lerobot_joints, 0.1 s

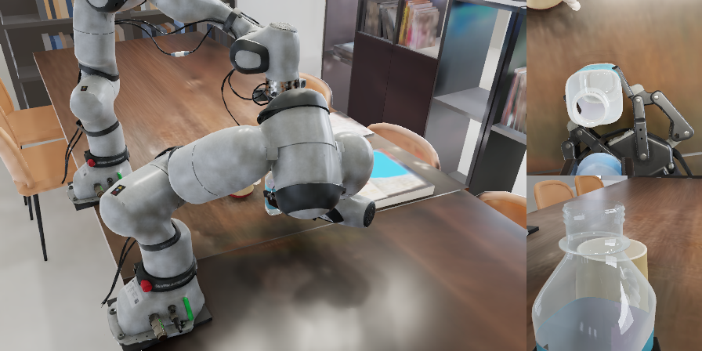R joints -62 56 56 -133 29 129 -138, 402 -81 78, -26 94 -24, 96 27 -1, 58. L joints -26 9 -21 -115 2 124 -124, 407 -116 224, 0 -2 -100, 97 -25 1, 30. Camera -182 -1075 838, 41 75 -52, 88 -48 0
{"right_j1.pos": -62.3, "right_j2.pos": 56.2, "right_j3.pos": 56.5, "right_j4.pos": -133.1, "right_j5.pos": 28.8, "right_j6.pos": 128.8, "right_j7.pos": -137.7, "right_grip.pos": 65, "left_j1.pos": -26.0, "left_j2.pos": 9.2, "left_j3.pos": -20.6, "left_j4.pos": -114.6, "left_j5.pos": 2.4, "left_j6.pos": 123.8, "left_j7.pos": -123.6, "left_grip.pos": 33}

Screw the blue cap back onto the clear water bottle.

{"right_j1.pos": -62.3, "right_j2.pos": 55.6, "right_j3.pos": 56.5, "right_j4.pos": -133.8, "right_j5.pos": 28.9, "right_j6.pos": 130.2, "right_j7.pos": -137.9, "right_grip.pos": 22, "left_j1.pos": -25.6, "left_j2.pos": 8.3, "left_j3.pos": -20.8, "left_j4.pos": -116.5, "left_j5.pos": 2.4, "left_j6.pos": 124.2, "left_j7.pos": -124.1, "left_grip.pos": 0}
